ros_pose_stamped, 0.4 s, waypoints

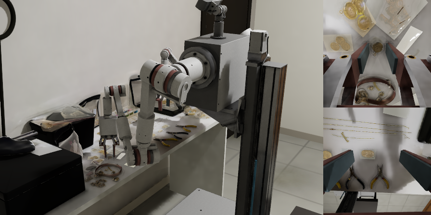R 453 -253 100, 1 0 -100, 7 -100 0, 76. L 422 241 19, 1 0 -100, -72 -70 0, 31. Camera -754 1447 865, 55 -76 -34, -81 -58 0
right_pose: {position: {x: 0.4525, y: -0.2528, z: 0.1000}, orientation: {x: 0.999, y: 0.037, z: 0.004, w: 0.002}}
right_gripper: {position: 0.0763}
left_pose: {position: {x: 0.4221, y: 0.2406, z: 0.0191}, orientation: {x: -0.921, y: 0.390, z: -0.003, w: 0.001}}
left_gripper: {position: 0.0314}

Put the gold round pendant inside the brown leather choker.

right_pose: {position: {x: 0.4505, y: -0.2526, z: 0.0974}, orientation: {x: 0.999, y: 0.038, z: -0.001, w: 0.005}}
right_gripper: {position: 0.0782}
left_pose: {position: {x: 0.4220, y: 0.2403, z: 0.0143}, orientation: {x: -0.921, y: 0.390, z: -0.002, w: 0.000}}
left_gripper: {position: 0.0187}
